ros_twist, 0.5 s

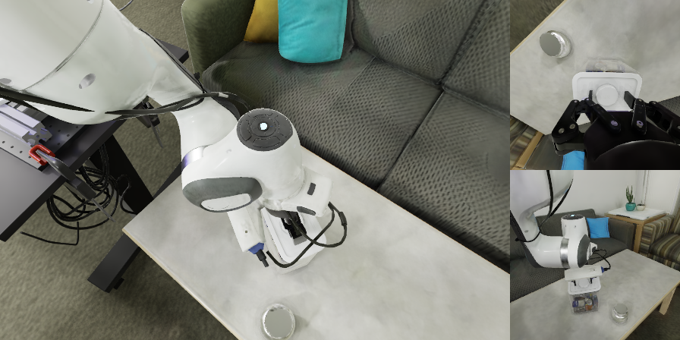R 607 40 176, 14 11 -98, -76 65 -4, 74. Camera 665 -222 814, -25 46 -85, 88 48 0

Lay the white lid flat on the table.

twist: {linear: {x: 0.000, y: -0.001, z: 0.000}, angular: {x: 0.00, y: 0.00, z: 0.00}}
gripper: {position: 0.075}
